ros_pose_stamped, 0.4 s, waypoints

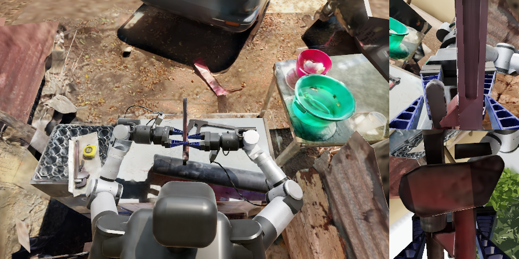R 407 -1 322, -2 99 -14, -82 6 57, 56. L 418 3 335, 0 -100 0, -85 0 53, 72. Camera 23 -49 1208, 45 1 -89, 3 -100 0
right_pose: {position: {x: 0.4073, y: -0.0012, z: 0.3220}, orientation: {x: -0.355, y: 0.667, z: 0.585, w: 0.294}}
right_gripper: {position: 0.0556}
left_pose: {position: {x: 0.4181, y: 0.0030, z: 0.3354}, orientation: {x: 0.619, y: -0.343, z: 0.343, w: 0.618}}
left_gripper: {position: 0.0715}

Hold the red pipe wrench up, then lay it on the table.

right_pose: {position: {x: 0.4078, y: -0.0014, z: 0.3224}, orientation: {x: -0.356, y: 0.667, z: 0.585, w: 0.294}}
right_gripper: {position: 0.0401}
left_pose: {position: {x: 0.4174, y: 0.0022, z: 0.3357}, orientation: {x: 0.619, y: -0.341, z: 0.344, w: 0.619}}
left_gripper: {position: 0.0397}
